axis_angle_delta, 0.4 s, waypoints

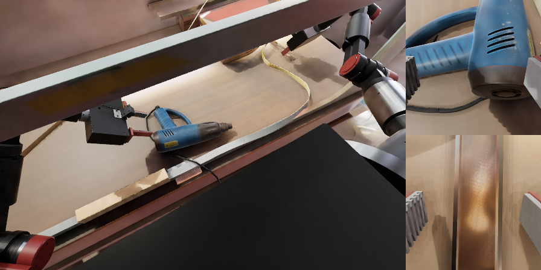R 585 -760 29, 46 3 -89, 6 -100 -1, 57. L 470 -32 116, -11 -73 -67, -99 16 0, 66. Base. Head -29 60. Camera 101 -29 613, 43 -24 -87, -50 -87 -1

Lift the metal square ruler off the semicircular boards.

right position: 0.8 -0.1 -0.6; rotation: -0.11 -0.05 -0.99 0.4; gripper: 5.6
left position: 0.0 0.0 0.0; rotation: 0.44 0.18 0.88 0.1; gripper: 6.5
base: 0.0 0.0 0.0
head: 0.1 -0.1
